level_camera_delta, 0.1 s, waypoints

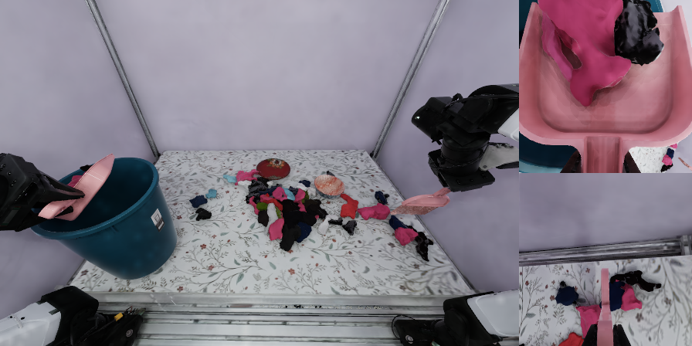R 465 324 338, 55 81 20, -2 25 -97, 8. L -342 252 228, 21 78 59, 61 -58 55, 26. Camera 579, -1 64 77, 100 1 0

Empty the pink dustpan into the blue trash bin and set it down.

R495495497494451496492 L519478528493467460474
